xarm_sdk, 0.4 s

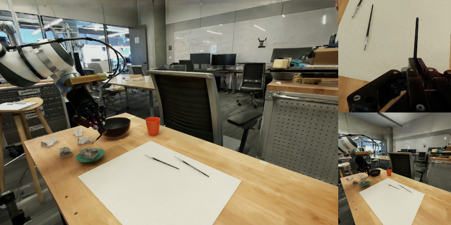R 482 77 148, 15 -62 -77, -98 -20 -3, 4. Camera 240 -468 387, 70 64 -31, 67 -74 -2
arm.set_servo_cartesian([482.2, 77.2, 147.8, -177.6, -39.8, -80.0])
arm.set_gripper_position(39)

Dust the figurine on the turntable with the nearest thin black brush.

arm.set_servo_cartesian([426.5, 114.2, 129.1, -179.2, -24.1, -78.9])
arm.set_gripper_position(3)
